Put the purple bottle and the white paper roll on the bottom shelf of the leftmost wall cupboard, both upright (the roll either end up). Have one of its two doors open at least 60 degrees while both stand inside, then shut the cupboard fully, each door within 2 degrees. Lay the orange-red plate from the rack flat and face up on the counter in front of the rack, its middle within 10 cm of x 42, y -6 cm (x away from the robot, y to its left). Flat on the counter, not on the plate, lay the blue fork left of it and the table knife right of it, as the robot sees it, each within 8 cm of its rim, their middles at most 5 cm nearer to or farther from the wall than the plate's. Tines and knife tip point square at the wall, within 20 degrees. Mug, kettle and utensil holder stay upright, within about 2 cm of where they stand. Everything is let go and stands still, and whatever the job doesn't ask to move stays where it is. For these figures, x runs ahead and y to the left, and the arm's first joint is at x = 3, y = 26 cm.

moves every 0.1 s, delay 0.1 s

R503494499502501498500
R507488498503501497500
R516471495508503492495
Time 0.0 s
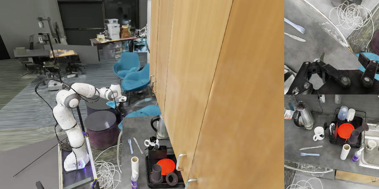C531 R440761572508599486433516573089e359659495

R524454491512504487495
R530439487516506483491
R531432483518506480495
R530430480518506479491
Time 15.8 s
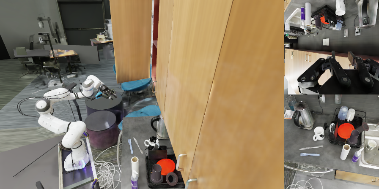C531 R434697554573532440564499577041e294698517

R515531461498504498500
R512526468498503498500
R513526467498503498500
R513527465498504498500
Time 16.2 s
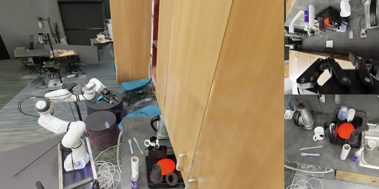C531 R438703545570533436568499573046e294698517

R516530461498505498500
R513525468497503498500
R515526467497504498508
R516527465497504498508
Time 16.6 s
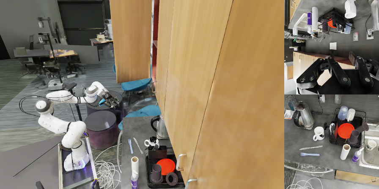C531 R441710536566534433571498570047e294698518

R518529461497505498506
R515524468496504498500
R515526467496504499504
R515528466497504499500
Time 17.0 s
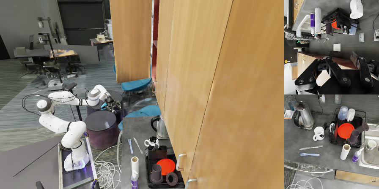C531 R446716526562535430575498566054e296698520

R517532463497504499500
R514528470497503499500
R515530469497503500505
R515532469497504500505
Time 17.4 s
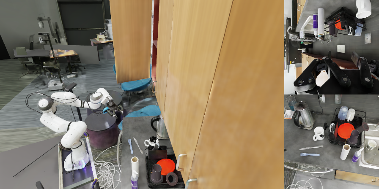C531 R449721517558535427579497562058e298698524

R518536465497504501500
R515533472497503501500
R516535471497503502500
R516536471497503502500
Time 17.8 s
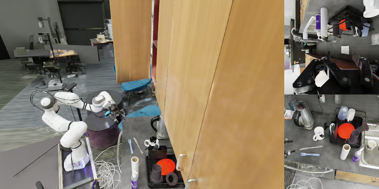C531 R453726507554535424582497557063e301697528

R517539467497504502500
R513535474497503502500
R514536473498503502508
R515538472498503502508
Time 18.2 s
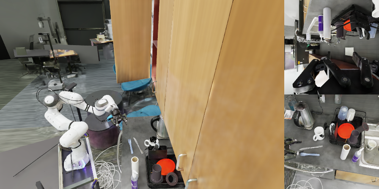C531 R458732498550535421585497552064e307695534

R516541468498504502506
R513537475498502502500
R513538474499503503505
R514538473499503503505e536482512
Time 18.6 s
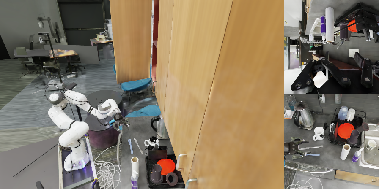C531 R462738489545535418588497547072e315694540

R515542469499503503500
R512538477499502503500
R512541476500502503500
R512542476500502503500
